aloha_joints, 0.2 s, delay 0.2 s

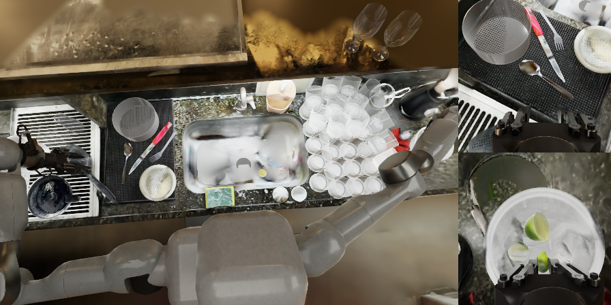R joints 30 28 -138 17 -140 -34 53, 352 -889 213, -4 -29 -96, -98 18 -1, 18. L joints 27 6 3 -84 -26 15 87, 356 521 366, 11 -37 -92, -90 -43 7, 45. Camera 111 -14 1377, 23 -2 -97, -8 -100 0
[0.479, 0.113, 0.055, -1.467, -0.449, 0.262, 1.518, 0.50, 0.523, 0.482, -2.412, 0.294, -2.440, -0.595, 0.928, 0.20]

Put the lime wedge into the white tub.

[0.479, 0.113, 0.055, -1.467, -0.449, 0.262, 1.518, 0.50, 0.519, 0.483, -2.410, 0.291, -2.439, -0.596, 0.928, 0.50]
